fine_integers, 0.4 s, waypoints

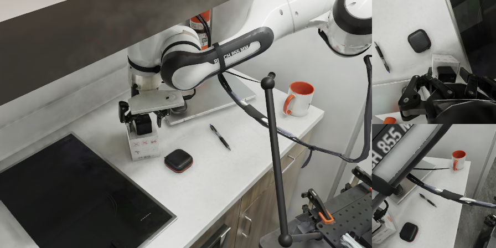R 586 433 117, 9 4 -100, 19 98 6, 76. Camera -166 723 812, 66 -38 -65, -50 -87 0
58607,43319,11711,3023,30437,739,7563

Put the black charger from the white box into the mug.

58891,43403,11500,2996,30313,822,7529
